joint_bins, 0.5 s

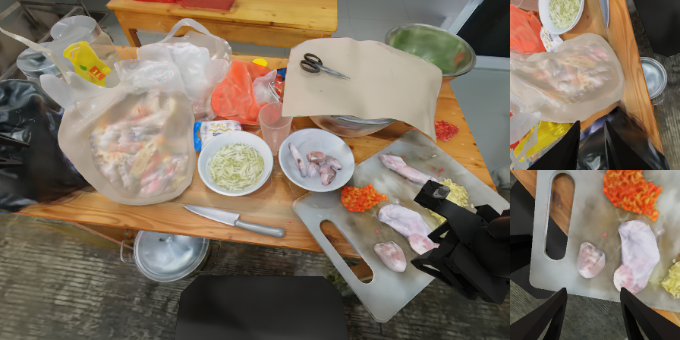R joints 72 175 15 -149 -131 -26 -48, 287 -246 98, 17 14 -98, 70 -72 2, 54. L joints 90 -95 -87 123 8 -63 7, 389 353 212, 34 -41 -85, -79 36 -49, 24. Torso joints 101. Base. Camera 218 25 467, 50 0 -87, 1 -100 0

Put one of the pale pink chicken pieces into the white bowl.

132 110 112 129 131 110 144 138 128 128 127 129 128 129 128 66 128 128 128 128
